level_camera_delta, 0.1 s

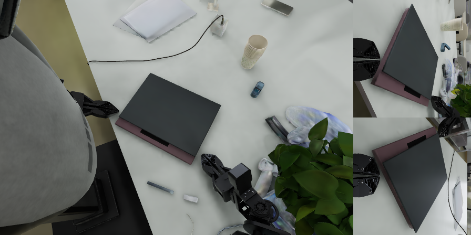R 95 683 153, -44 54 72, 85 0 52, 0. L -232 687 328, 91 41 2, 2 0 -100, 0. Camera 706, 0 92 40, 100 0 0

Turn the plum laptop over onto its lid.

R498504500500500500500 L501504499500500500500
